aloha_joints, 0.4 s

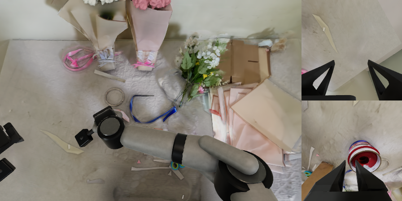R joints -58 3 -78 -82 -19 40 -73, 418 105 72, -2 -1 -100, 85 52 -2, 27. L joints -55 82 -64 -89 -31 -45 -51, 352 421 136, 0 1 -100, -67 75 1, 88. Camera 265 -4 764, 35 -4 -93, -3 -100 3
[-0.964, 1.434, -1.115, -1.550, -0.543, -0.787, -0.888, 0.98, -1.008, 0.056, -1.362, -1.436, -0.338, 0.692, -1.270, 0.29]

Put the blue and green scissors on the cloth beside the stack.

[-0.964, 1.434, -1.115, -1.550, -0.543, -0.787, -0.888, 1.00, -1.085, 0.132, -1.325, -1.508, -0.310, 0.633, -1.318, 0.31]
